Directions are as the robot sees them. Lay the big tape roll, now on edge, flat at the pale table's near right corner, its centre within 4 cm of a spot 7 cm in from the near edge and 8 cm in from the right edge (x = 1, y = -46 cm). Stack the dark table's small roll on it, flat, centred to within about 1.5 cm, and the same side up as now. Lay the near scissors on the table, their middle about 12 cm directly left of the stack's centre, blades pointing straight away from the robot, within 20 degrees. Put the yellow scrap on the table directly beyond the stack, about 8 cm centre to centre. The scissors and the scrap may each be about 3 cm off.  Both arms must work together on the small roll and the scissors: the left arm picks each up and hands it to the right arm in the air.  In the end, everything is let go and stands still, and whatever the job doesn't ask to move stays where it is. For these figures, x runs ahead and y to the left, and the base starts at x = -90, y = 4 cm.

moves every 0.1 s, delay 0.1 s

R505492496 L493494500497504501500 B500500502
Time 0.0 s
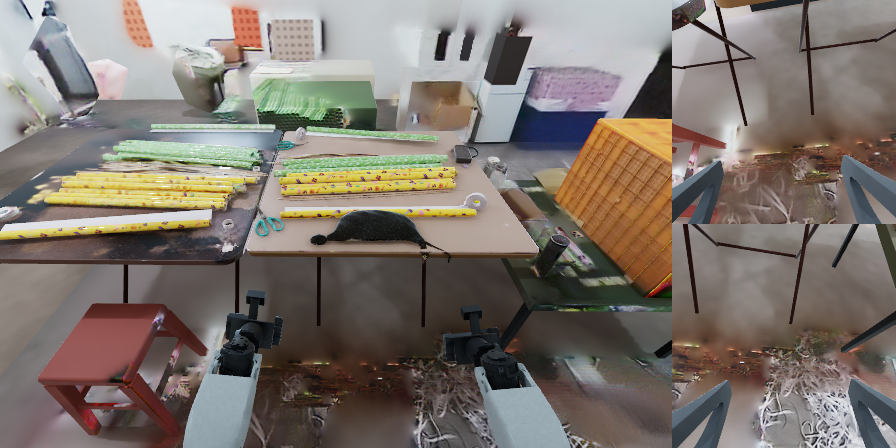C540 R587694359506565575599486504090e582657209 L448684366495558581599514496089e449656214 E500540

R512483492501502501500 L486489498493509503500
R517475487501502502500 L474480500491512505494
R520472485501503502500 L466473502491513507494
R520471484501503502500 L467472502490515507493
R518472484501502502500 L468473500489517506500e420468523
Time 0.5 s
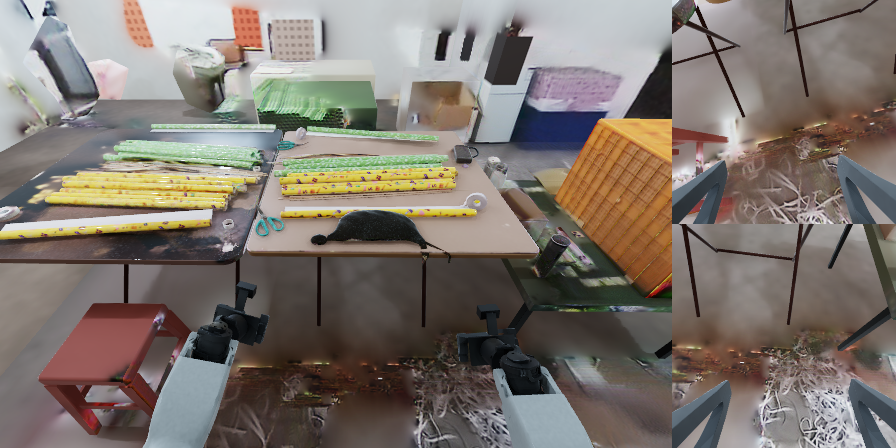C540 R593684354506565576599488502090e584657205 L441678365505569572596516478083e433653218 E500540

R517472484501502502500 L467473499487519506494e415459526
R519472484501503502500 L461470499486520508500e410448530
R519471485501503502500 L456467499484521509494e405436534
R518471485 L452464498482523509500e404426537
R518471484501502502500 L447462497480524510495e404415540
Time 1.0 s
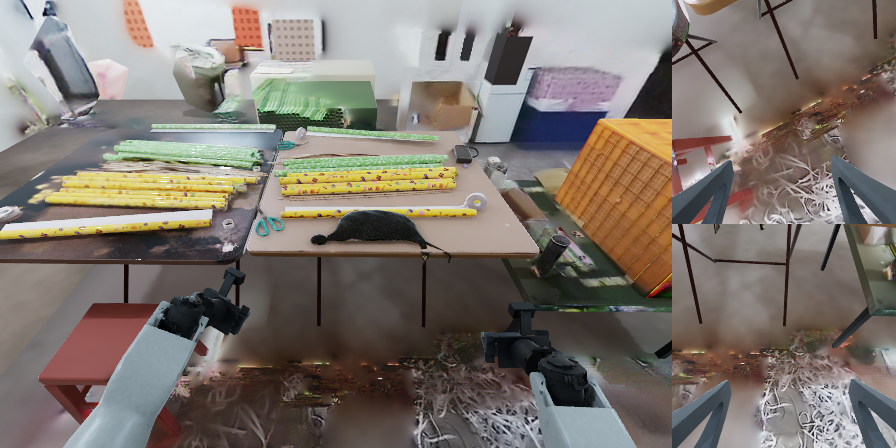C540 R602670346506564577600493498090e587656198 L434670365516579559587517453072e407639227 E500540

R520471484501503502500 L442459496479525510500e408406542
R519472484501503502500 L437455496478526511494e413400544
R510483491e510497494 L443461496482521510500e430414535
R510483490e540489488 L437458495481521510500e437413535
R517477487500502501500 L434456496481522511500e446415535
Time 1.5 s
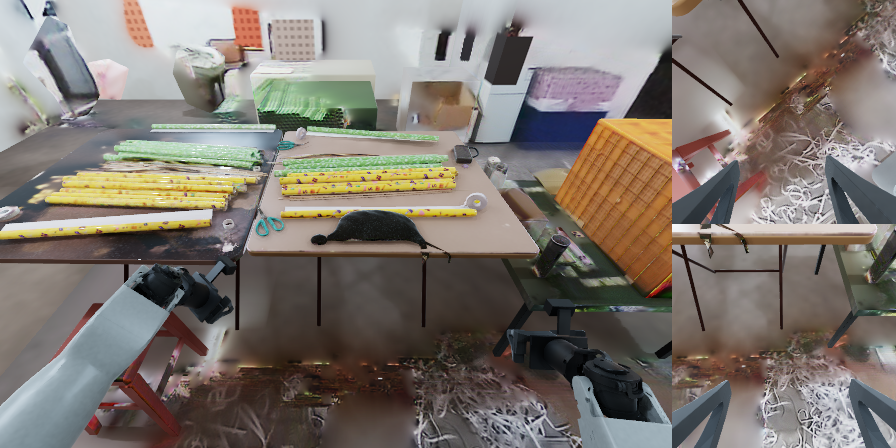C540 R609659340506562578600498494090e595653193 L426663364523589539572511431065e388621237 E500540

R523469482500502501500e566476480 L432454496481523511500e456420536
R526466481501502500500e559475481 L434454496481523511493e466428535
R524467481501502500500e549476483 L436454496481523511493e474435534
R514481488 L445462496484518509500e481449527
R504493496 L454469497488512507500e486461519
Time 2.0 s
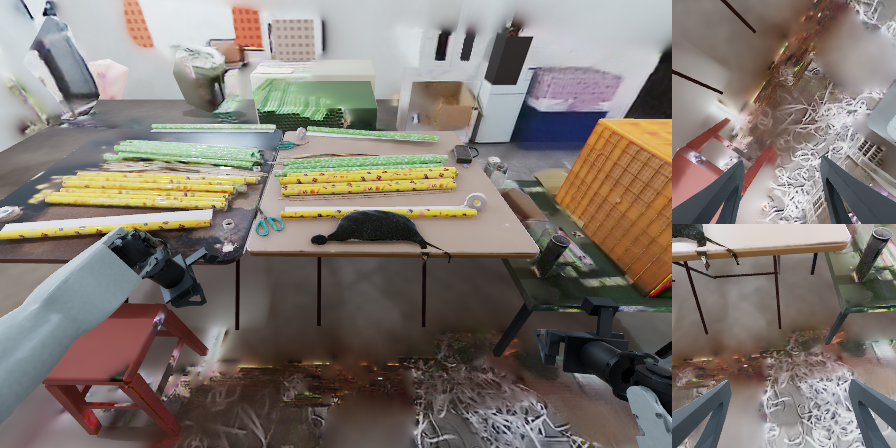C540 R619646333507562578600500491090e615645187 L414654363522596518553504415058e377604247 E500540

R497500500 L464475498492508505500e490472512
L476483501497503504500e494483506
R501498501 L489492503
R501498501 L498501499
R501498501 L501504497
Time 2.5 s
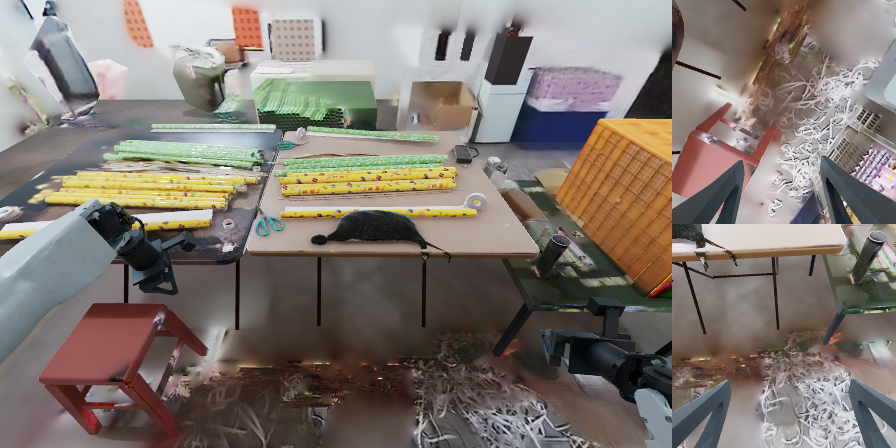C540 R618647333506562578600500492090e617644186 L403646363518598511548502413058e374595250 E500540

L501504497
L501503498
L501502498
hold
hold
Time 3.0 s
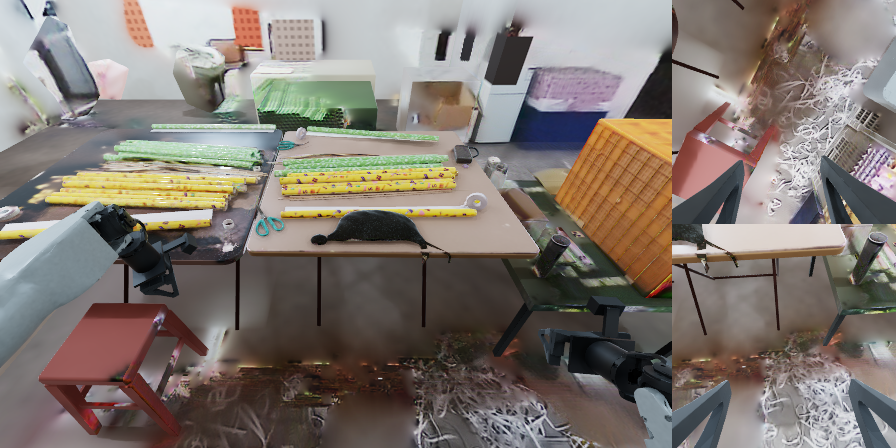C540 R618646333506562578600500492090e616644187 L403647362518598511548501412058e374595251 E500540

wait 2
B505500500
B510499500
B515499500
B518499500
B519498500
B520498500
B520498500
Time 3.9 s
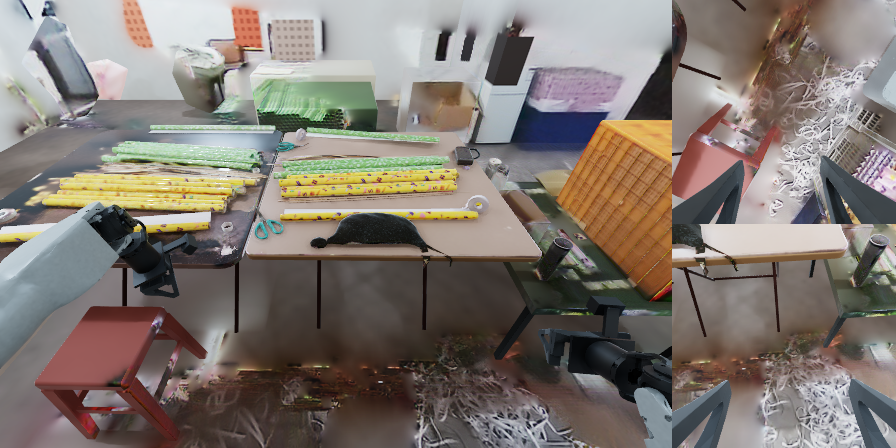C539 R618644337507562578600500491090e616641190 L404644368518598510548501412058e374593255 E500540

B520498500
B520498500
B519498500
B519498500
B519498500
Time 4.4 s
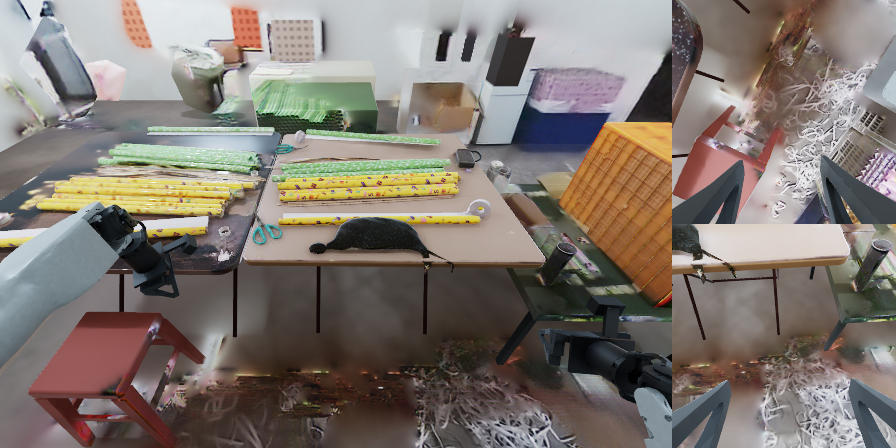C540 R618646328507562578600500491090e615644182 L404646360518598510547501412058e374595248 E500540

B519498500
B520498500
B520498500
B520497500
B520497500
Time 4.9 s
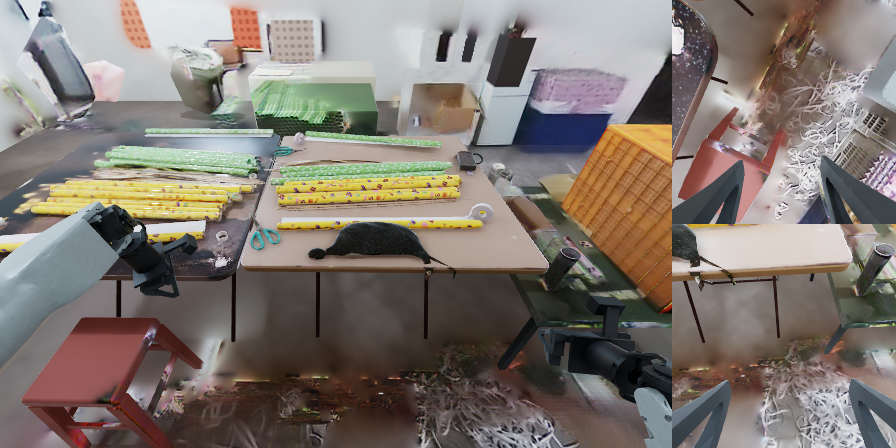C541 R615646334507562578600500491090e613644187 L401646364518598511548501412058e372595252 E500540

B519497500
B519498500
B519498500
B519498500
B520498500
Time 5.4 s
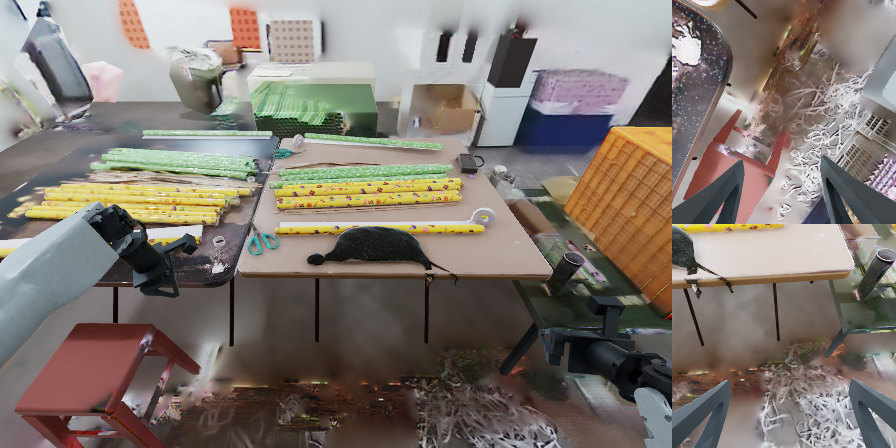C540 R618644336507562578600500491090e616642190 L404645367518598511548501412058e375593255 E500540

B520498500
B520498500
B520498500
B519498500
B519498500
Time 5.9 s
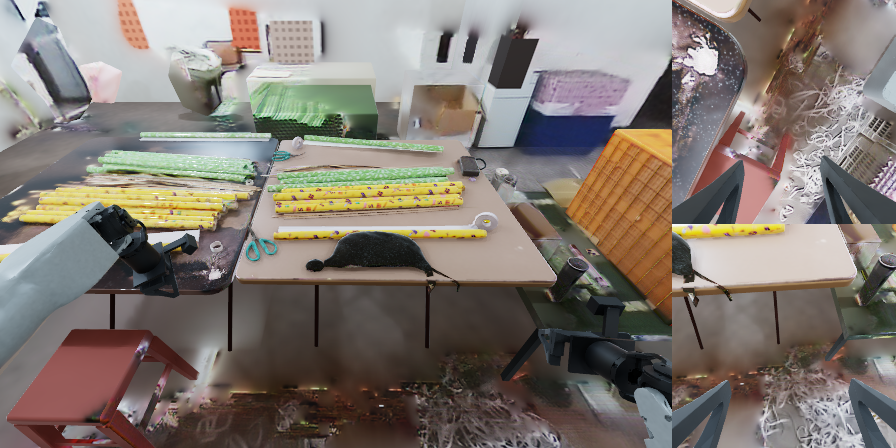C540 R616644335507562578600500491090e614642188 L401644365518598511548501412058e372593253 E500540

B519498500
B519498500
B520498500
B520498500
B520498500
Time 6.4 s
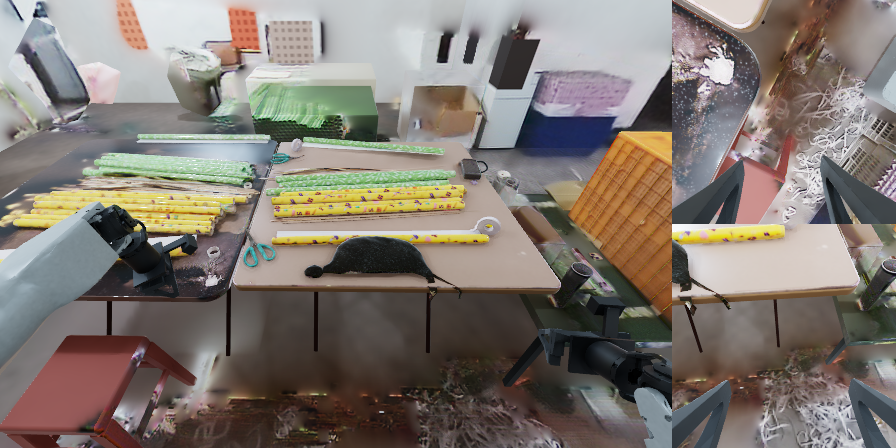C540 R615643335507562578600500491090e612641189 L401644367518598510547501412058e371592255 E500540

B520497500
B519497500
B519497500
B519498500
B519498500
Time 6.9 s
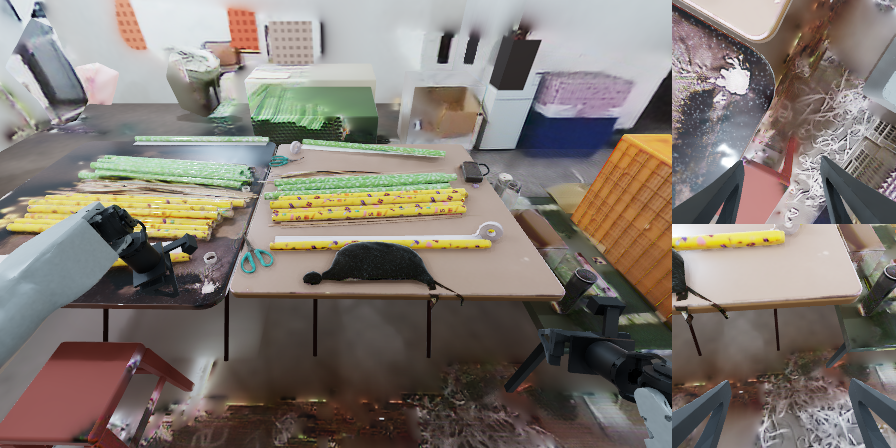C540 R612643335506562578600500492090e611641189 L397644364518598511548501412058e369592252 E500540

B520498500
B520498500
B520498500
B520498500
B520498500
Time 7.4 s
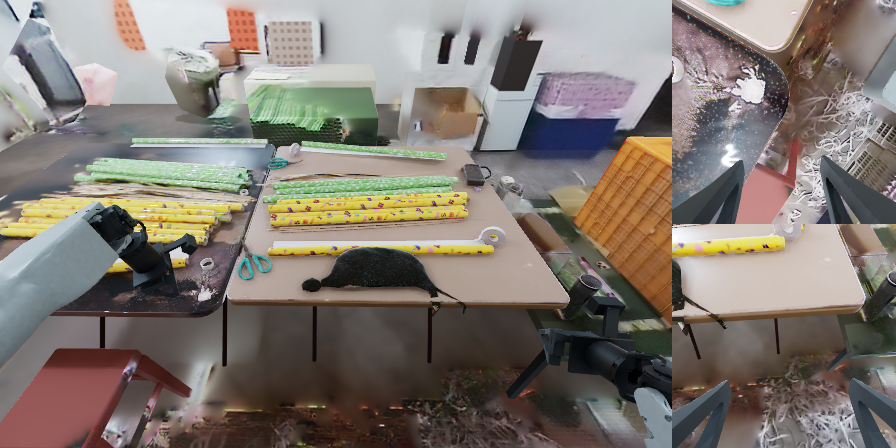C541 R617643335506562578600500492090e616641189 L403644365518598511548501412058e374592253 E500540

B519498500
B519498500
B519498500
B519498500
B520498500
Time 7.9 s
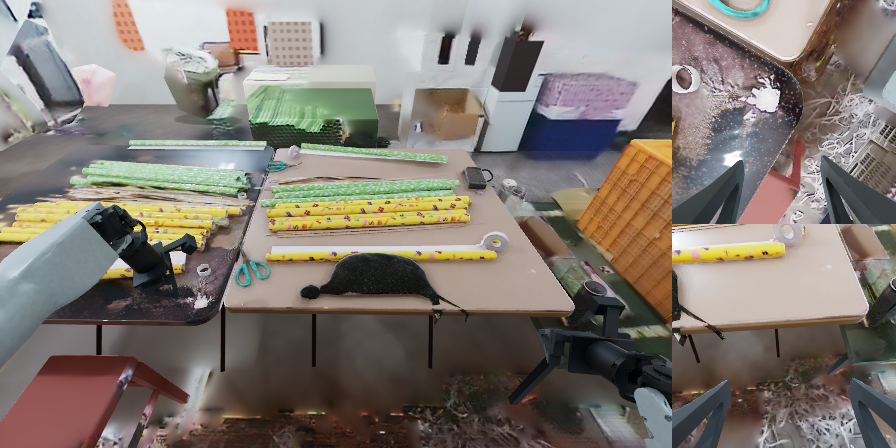C541 R618646336506562578600500492090e617644190 L403647365518598511549501413058e375595252 E500540

B520498500
B520498500
B520497500
B519497500
B519497500
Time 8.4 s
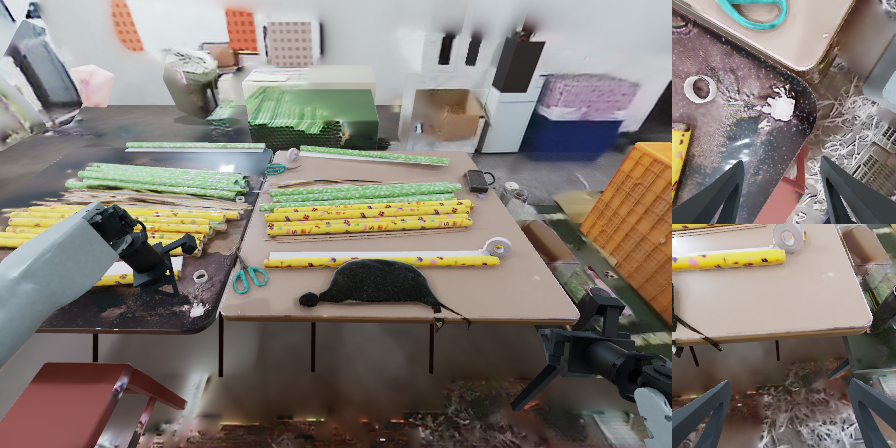C540 R619642338506562578600500492090e618640192 L405643368518598511548501412058e376591255 E500540

B519498500
B520498500
B520498500
B520498500
B520498500
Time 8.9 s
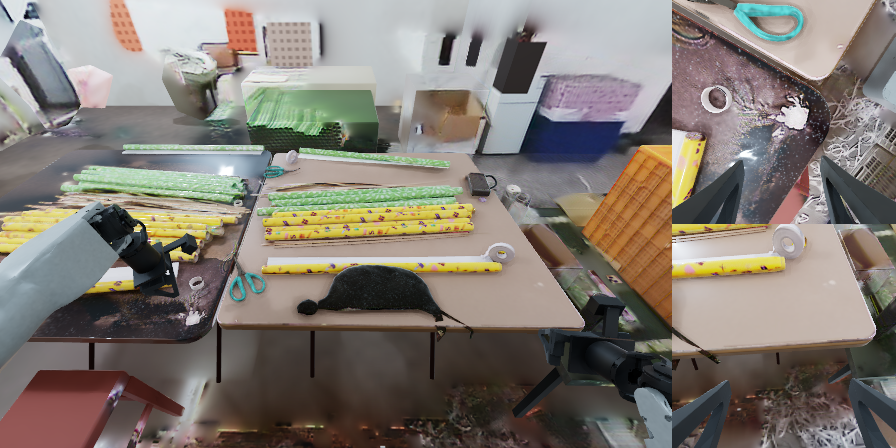C540 R617643332508562578600500490090e614641185 L403643365518598510547501412058e373592253 E500540

B519498500
B519498500
B519498500
B519498500
B520498500
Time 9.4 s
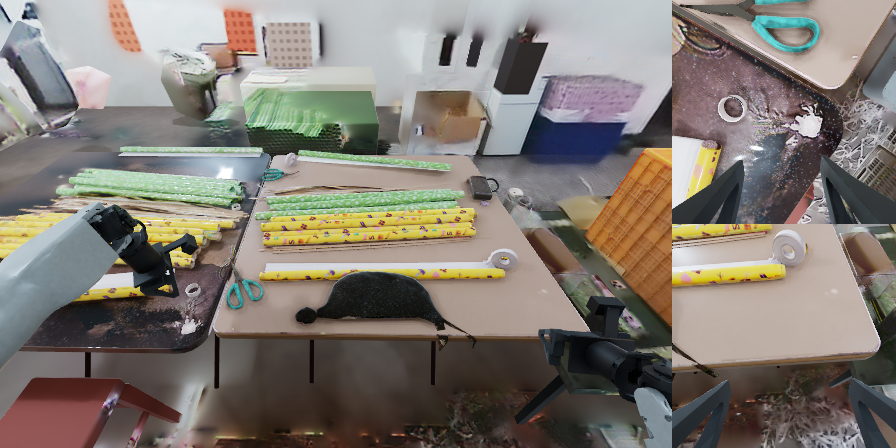C540 R619645336507562578600500491090e617643189 L404646366518598511548501412058e375594254 E500540

B520498500
B520498500
B520498500
B519498500
B519497500
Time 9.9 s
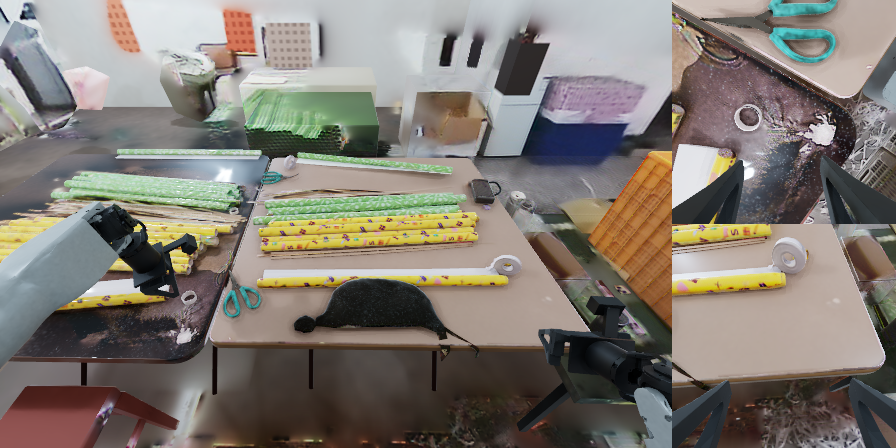C540 R614643333507562578600500491090e612641186 L399644363518598511548501412058e370592251 E500540

B519497500
B519497500
B520498500
B520498500
B520498500
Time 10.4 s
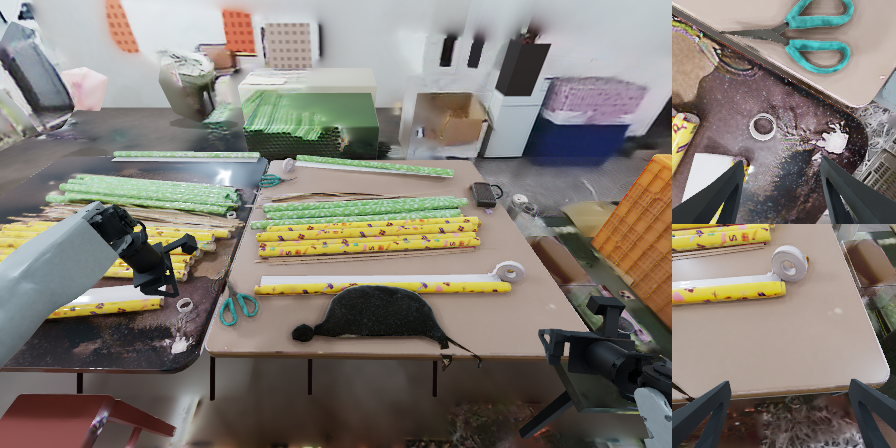C540 R614643336507562578600500491090e612641189 L400643367518598510547501412058e370592255 E500540

B520498500
B514498500
B509499500
B505499500
hold
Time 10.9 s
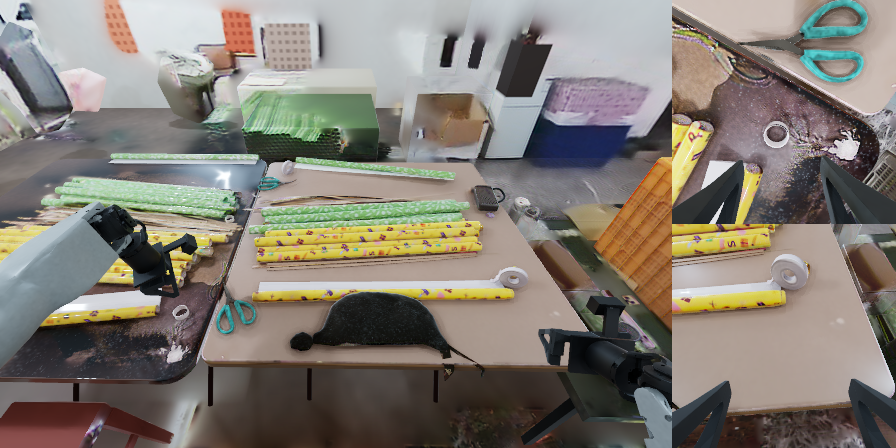C540 R614641334507562578600500491090e611640188 L399642365518598510548501412058e370591253 E500540

hold
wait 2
R500502510501502501500 L498503500
R500504520503504502500 L497506500
R500505531505506503500e499506524 L495509499499499500500
R500505535506507503500e501504527 L494511499
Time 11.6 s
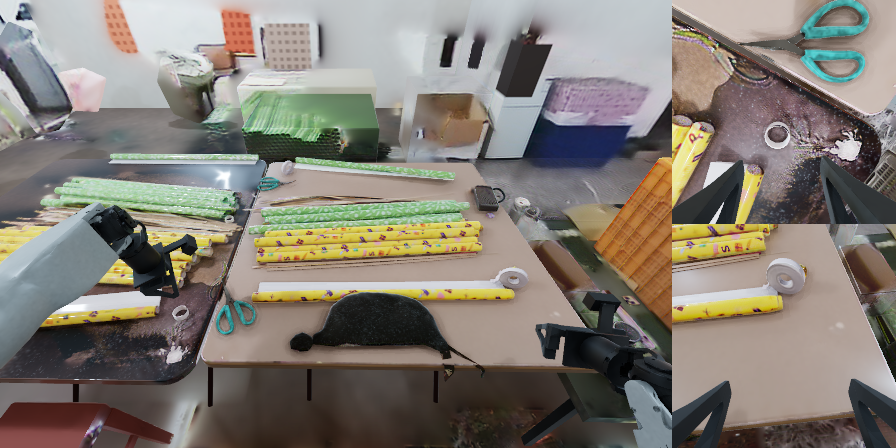C540 R614644340510559580599503485090e609642193 L399643365517598510548501412058e370591253 E500540

R502505537506507502500 L494513500499498501500
R504504537506508502500 L494515499499498501500
R502504538506508504500e492507532 L495516499498498501500
R498506537506507504500e494504531 L495516499498498502500
R500506537506507503500 L496515500498501503500
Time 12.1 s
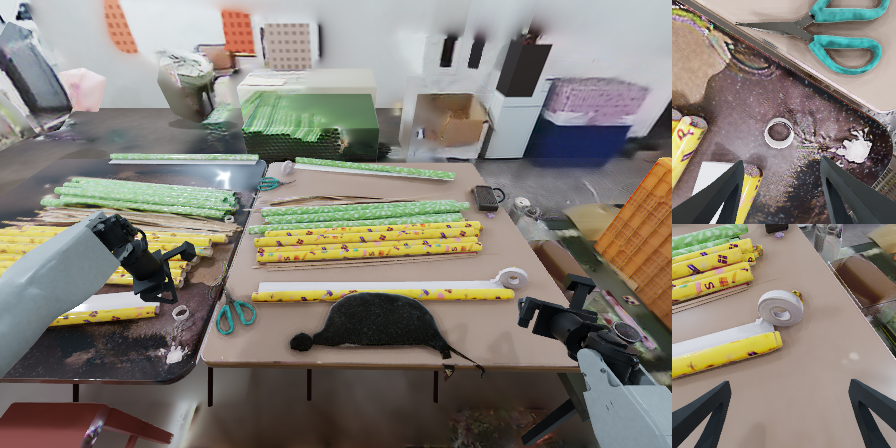C540 R613648358517552584596510474090e605645207 L396650364515598509550500413058e371592253 E500540

R504505536506508502500 L498514500498503503500
R502502523503505502500 L498509500499502502500
R500504519502502502500 L500505502500502502500
R502507518502502501500e501499515 L499506502499503502500
R504510519e501498516 L499506502499503502500
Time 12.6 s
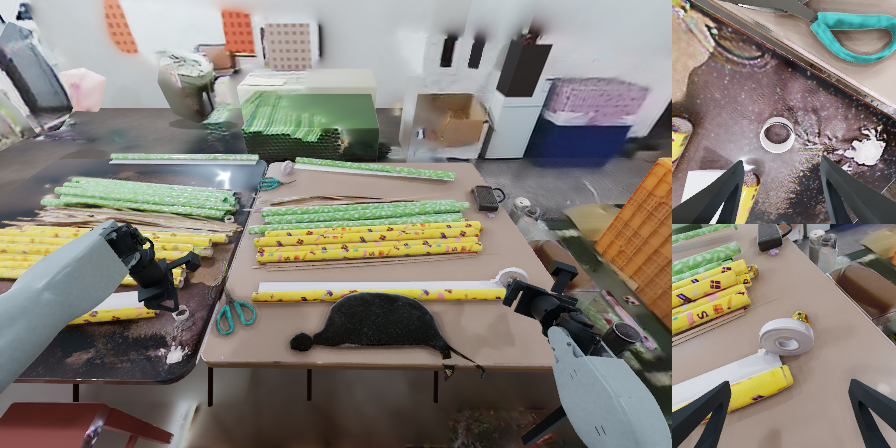C540 R616651370524548585593515466090e601647217 L395655364511599506546500411058e372594254 E500540

R501504514501501500500 L501505501
R503502511 L501504501500501501500
R504503509 L499503502500501501500
R504505508 L499503501499502501500
R503504507 L500503501
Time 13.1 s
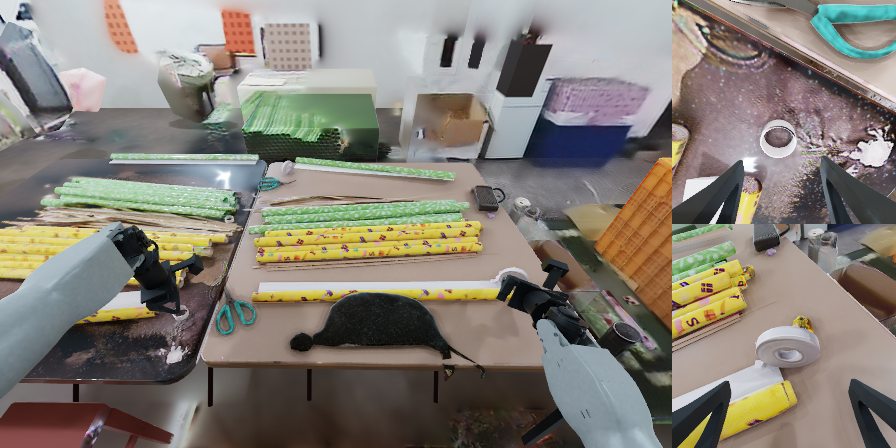C540 R617654375524547585592515465090e601647222 L395658364510599504543499410058e373594255 E500540

R502503507 L500502502500501501500
R501503507 L499502501
R502503507 L499502501500501501500
R502502505 L499502501
R501500503
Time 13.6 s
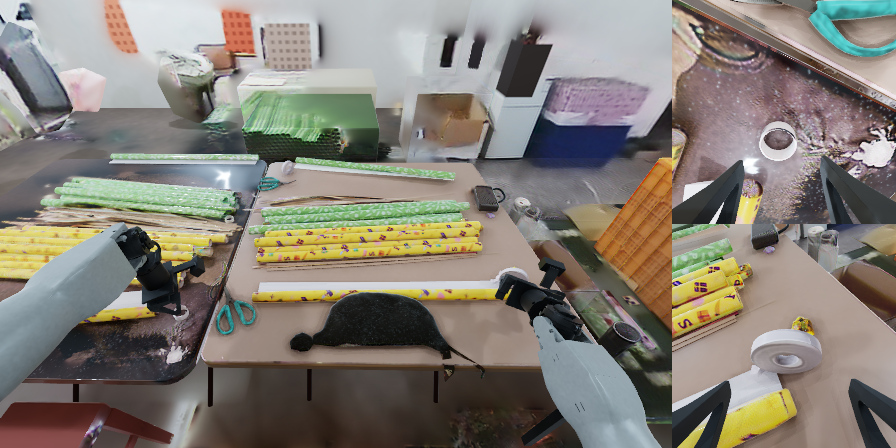C540 R617657378524547585592516465090e601646225 L395659364509600504542500409058e373595256 E500540

R501498502
R501498501
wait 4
R501503507 L500506500
R502506515 L499512501500500501500
R504507518 L500516501
R505505517 L501517501
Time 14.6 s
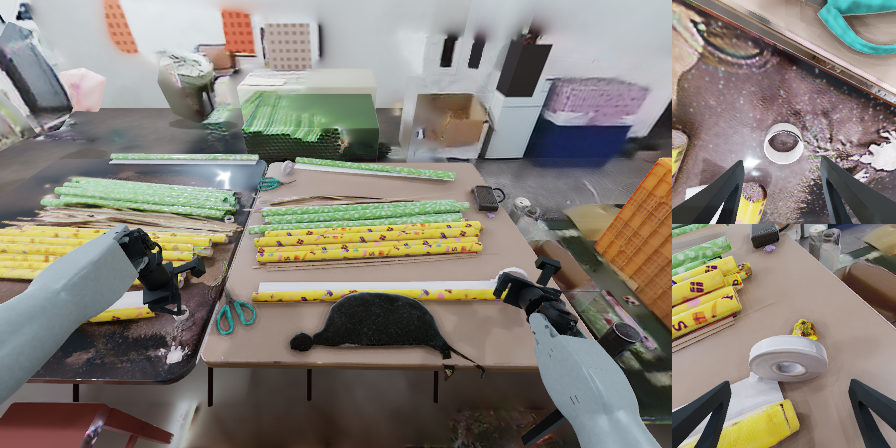C540 R618659383524547585593515465090e601646228 L395662365508600504542501409058e374596256 E500540

R505505515 L501516500
R504506514 L501515499
R503505511 L501512498
R503503509 L501509499
R502501505500500500495 L500505499499499501495
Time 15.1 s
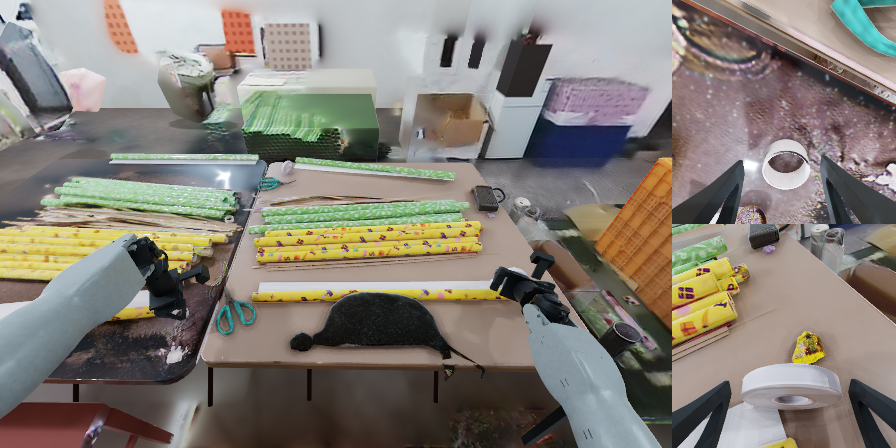C540 R620661389524547585592515465090e601645234 L395667366508600504542500409058e376598257 E500540

R501500502500500500495 L500502499500499501495
R500500500500500500490 L500501499500500500490
R500500499500500500490 L500501499500500500490
R500501499500500500490 L500500499500500500490
R500501500500500500490 L500499499500500500490
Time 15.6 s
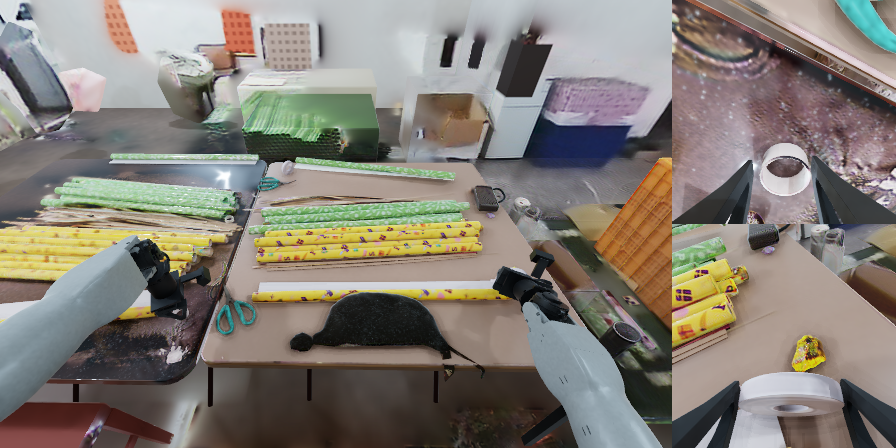C540 R620661389524547585592515465072e601644235 L395668365507600504542500409041e377599257 E500540

R500500500500500500490 L500500499500500500490
R500500500500500500490 L501500499500500499490
R500501499500500500495 L500500500500500500490
R500500500500500500495 L500501499500500500495
R500500500500500500495 L500500500500500500495
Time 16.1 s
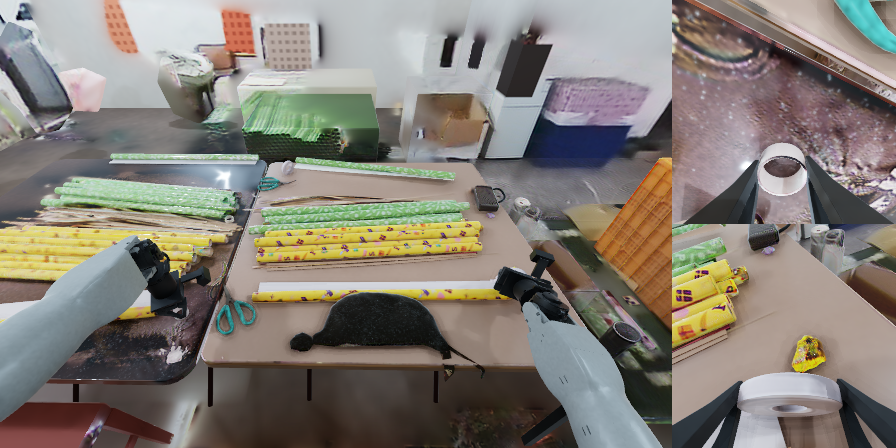C540 R620661389524547585592515465069e601644235 L395668365507600504542501409034e377599257 E500540

R500489500500500500505 L500497500500500500495
R500480499 L500493500500500500505
R501479496497495497500 L500489501
R503482494494491494500 L500487501
R509487491492489491500 L498484501
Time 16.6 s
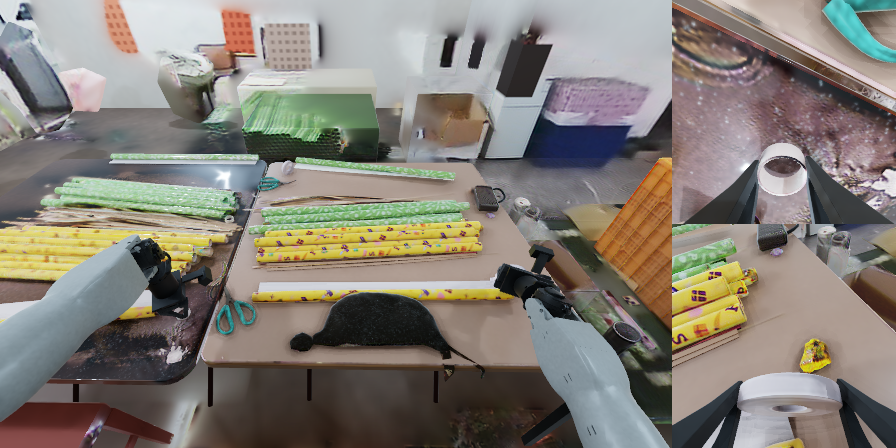C540 R618656388520550584595510472069e606642234 L397667365507600503542500409034e376598257 E500540

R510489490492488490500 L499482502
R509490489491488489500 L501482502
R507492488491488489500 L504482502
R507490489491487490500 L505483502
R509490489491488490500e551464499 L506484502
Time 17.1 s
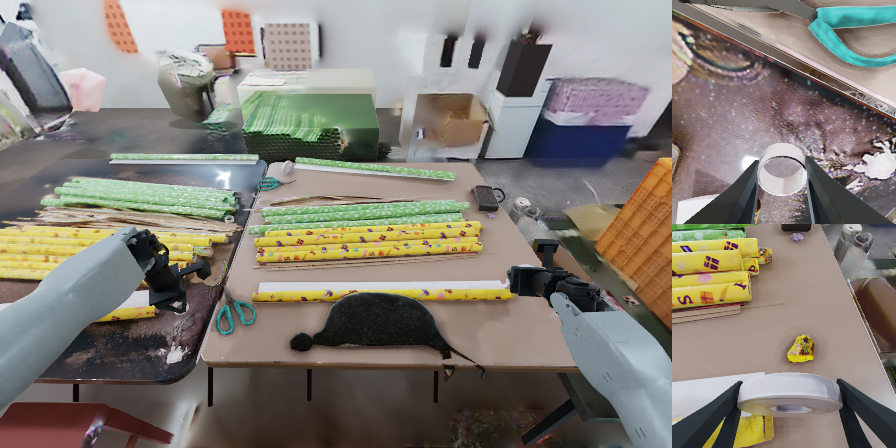C540 R621651383511560579599491493065e624633233 L398660365508600503542499409034e375596257 E500540

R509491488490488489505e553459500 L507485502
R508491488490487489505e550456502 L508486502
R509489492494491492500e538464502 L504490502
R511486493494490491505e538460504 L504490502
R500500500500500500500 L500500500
